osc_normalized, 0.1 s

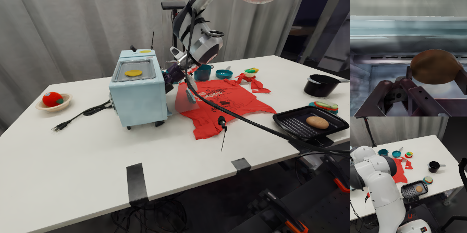R 725 248 92, 18 79 -59, -98 22 1, 63. Camera 159 382 404, 72 -30 -62, -41 -91 -3

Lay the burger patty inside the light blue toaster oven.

[0.003, 0.014, -0.013, 0.000, 0.000, 0.000, -0.12]
